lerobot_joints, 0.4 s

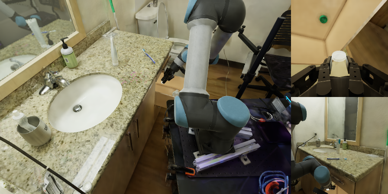R joints -280 -39 101 -127 -57 69, 563 169 -196, -24 59 -77, -97 -13 20, 29. Camera -353 322 618, 67 -1 -74, -1 -100 0
{"j1.pos": -280.3, "j2.pos": -39.1, "j3.pos": 100.5, "j4.pos": -127.4, "j5.pos": -57.4, "j6.pos": 69.1, "grip.pos": 34}

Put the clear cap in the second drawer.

{"j1.pos": -273.8, "j2.pos": -21.4, "j3.pos": 93.8, "j4.pos": -150.7, "j5.pos": -60.5, "j6.pos": 69.0, "grip.pos": 0}
